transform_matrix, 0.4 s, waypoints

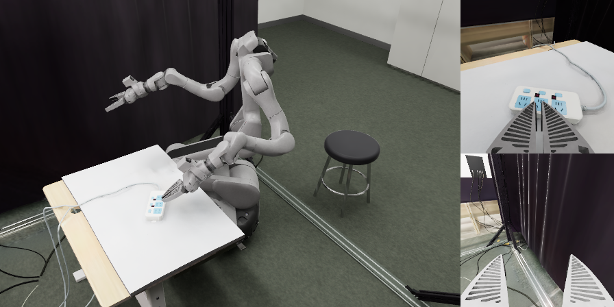R 516 -230 109, 91 0 -41, 1 -100 1, 119. L 146 563 63, 78 8 -61, 10 -99 0, 9. Base. Camera -48 1885 1187, -5 -82 -56, -100 6 0
right matrix: 0.414 0.006 0.910 0.516 0.010 -1.000 0.002 -0.230 0.910 0.008 -0.414 0.109; gripper: 0.119
left matrix: 0.611 0.104 0.785 0.146 0.062 -0.995 0.084 0.563 0.789 -0.003 -0.614 0.063; gripper: 0.009
base: 0.000 0.000 0.000

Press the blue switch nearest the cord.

left matrix: 0.640 0.038 0.767 0.155 0.022 -0.999 0.031 0.539 0.768 -0.002 -0.641 0.059; gripper: 0.000
